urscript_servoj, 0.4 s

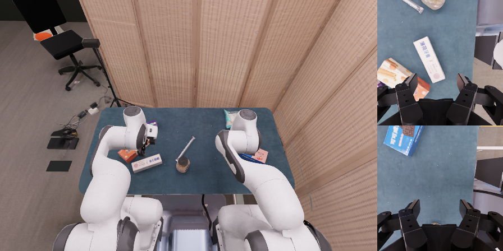R joints 3 -37 3 -152 3 115 46, 344 -204 295, 1 1 -100, -100 -7 -1, 62. L joints 2 -40 1 -155 1 114 45, 325 268 289, -1 1 -100, -100 -4 1, 63. Camera -160 18 1243, 57 1 -82, 6 -100 2
servoj([0.0580, -0.6526, 0.0595, -2.6582, 0.0530, 2.0149, 0.8043]) # right
rq_move(68) # right
servoj([0.0300, -0.7045, 0.0149, -2.7038, 0.0229, 1.9854, 0.7774]) # left
rq_move(67) # left

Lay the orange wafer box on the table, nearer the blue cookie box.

servoj([0.1903, -0.4010, 0.1459, -2.5454, 0.1520, 2.2098, 0.7736]) # right
rq_move(153) # right
servoj([0.1311, -0.6395, 0.0868, -2.7409, 0.0394, 2.1040, 0.7333]) # left
rq_move(152) # left
